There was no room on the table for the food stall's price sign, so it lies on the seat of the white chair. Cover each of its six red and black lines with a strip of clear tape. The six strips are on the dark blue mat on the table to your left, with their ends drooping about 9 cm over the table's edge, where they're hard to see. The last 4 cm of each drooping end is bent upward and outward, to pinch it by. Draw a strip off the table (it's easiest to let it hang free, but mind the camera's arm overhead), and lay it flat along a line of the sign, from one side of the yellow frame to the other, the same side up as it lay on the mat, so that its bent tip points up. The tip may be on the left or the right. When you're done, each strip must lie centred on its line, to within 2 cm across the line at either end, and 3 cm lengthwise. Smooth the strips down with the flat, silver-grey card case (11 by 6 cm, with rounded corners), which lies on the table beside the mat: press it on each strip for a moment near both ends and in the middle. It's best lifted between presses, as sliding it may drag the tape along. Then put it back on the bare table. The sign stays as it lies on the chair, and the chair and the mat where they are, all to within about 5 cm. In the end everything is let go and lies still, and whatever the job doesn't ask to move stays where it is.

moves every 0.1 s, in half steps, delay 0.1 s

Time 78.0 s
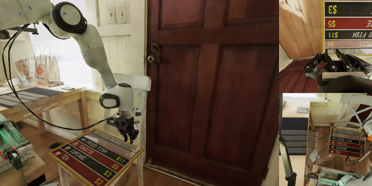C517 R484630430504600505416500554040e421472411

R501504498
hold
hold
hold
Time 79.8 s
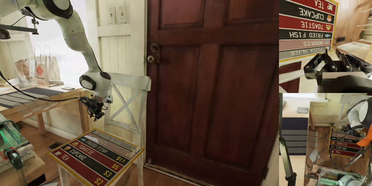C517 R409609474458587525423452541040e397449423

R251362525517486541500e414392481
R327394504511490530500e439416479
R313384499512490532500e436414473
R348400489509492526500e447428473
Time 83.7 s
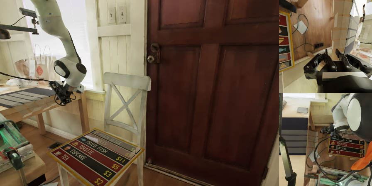C517 R354585481434569529437428529040e379432421

R464520514
R473526513
R478528513
R482528511
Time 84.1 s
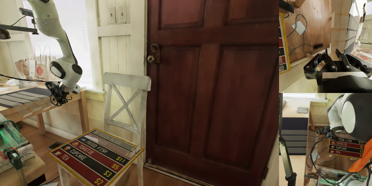C517 R348587483434569529437428530040e376433423

R485526511
R488524511
R491522511504500495500
R492520509504500495500
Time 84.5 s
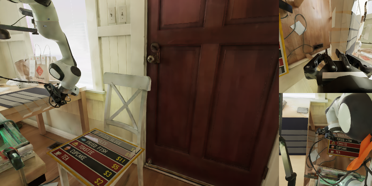C517 R346590484434569529438428530040e376436425

R493518508504498495500
R493516508504498495500
R496512505504498495460
R499510504504500495460
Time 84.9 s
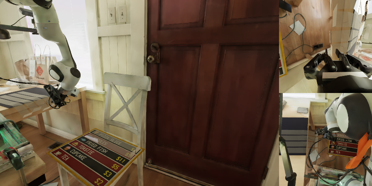C517 R345592485434569529438428530037e376438426

R500508503502500494463
R502506501502498494473
R502504501502498494483
R502504501502498494493
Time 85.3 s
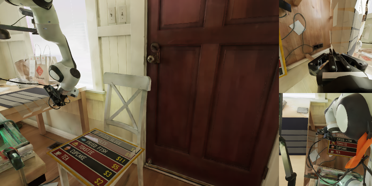C517 R345592485434569529438428530002e375438426

hold
hold
hold
hold
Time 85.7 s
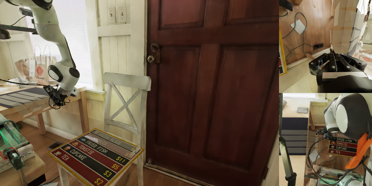C517 R345593485435570529436429529002e375438426

hold
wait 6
R515474492
R529448485500500497498
R549408477
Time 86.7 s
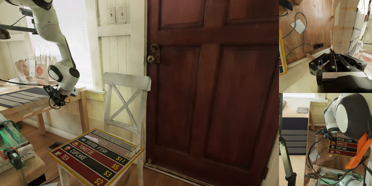C517 R346592486436571530436429529002e376436425

R564372463497498495498
R566342457494498492498
R543368460493500496498
R532362454493500496498
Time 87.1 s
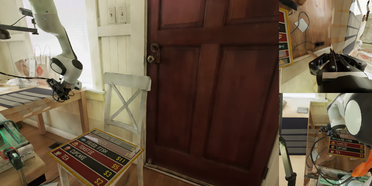C517 R356578485439574530432432529002e376426417

R525358450491498498498
R527346447490498496498
R525330453490498494498
R510366458493500496498
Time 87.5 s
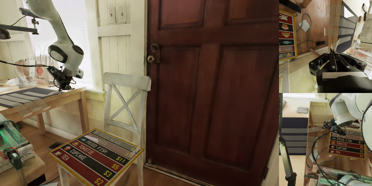C517 R363560482443577528429436530002e373413403

R501364459493500496498
R497362455490498496498
R501348456488498495498
R504332459488500492498
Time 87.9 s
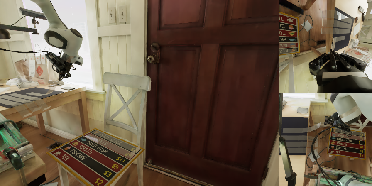C517 R365541481446580527426440531002e369404387

R506326457488500492498
R505326454489502491498
R508332451489502491498
R509336450488502490498
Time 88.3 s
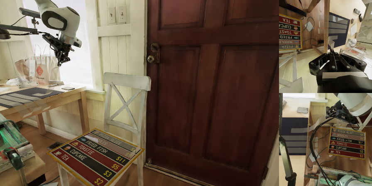C517 R367516480451584525423445532002e365399370

R515340452487502491498
R517352459487502491498
R519366463487502491498
R513412469488502492498
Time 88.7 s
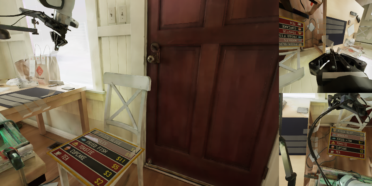C517 R369493477455586523420450533002e362397356

R508454473488502495498
R504488474489502498498
R505502476489500498498
R504504477489500498498
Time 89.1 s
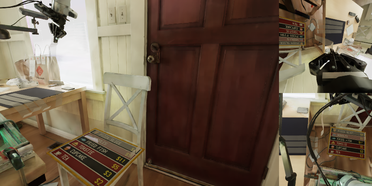C517 R370487477456587523420451533002e361397352

R504504477489500498498
R503500484493502499498
R502496491
R501494496
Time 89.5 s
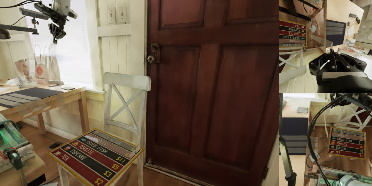C517 R370488474457588520420453536002e361397352

R500494497
R500496497
hold
hold
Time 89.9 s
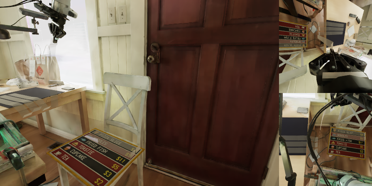C517 R370487474457588520420453536002e361397352

hold
hold
R500532506498502499498
R501560514497502497498
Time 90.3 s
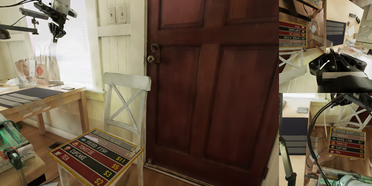C517 R370487474457588520420453536002e361397352

R504588522495504496498
R507606532495506493498
R508614539497508492498
R507588535500506494498
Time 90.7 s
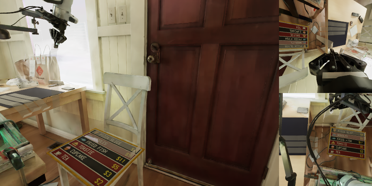C517 R371499475459590517419456539002e362397357

R505586534500506494498
R505586536501508496498
R504596538501508496498
R501580533500506497498
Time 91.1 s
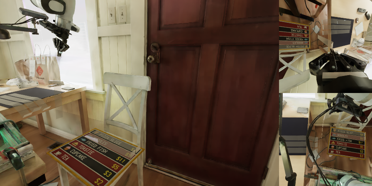C517 R372510478463591516419459542002e364398365

R502584531500506497498
R504588532501508496498
R505598536501508496498
R502580531503506497498
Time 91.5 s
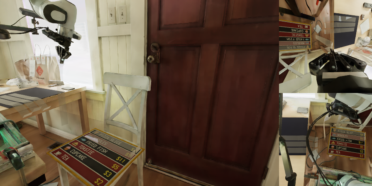C517 R373522481465592515419462545002e366399374

R506586527501506496498
R513590525501504496498
R519598524501504496498
R516580522
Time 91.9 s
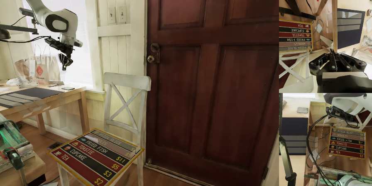C517 R374533482467593514420465548002e368401382

R521584518501502496498
R528586514502502494498
R536594510502502494498
R532578509502502494498
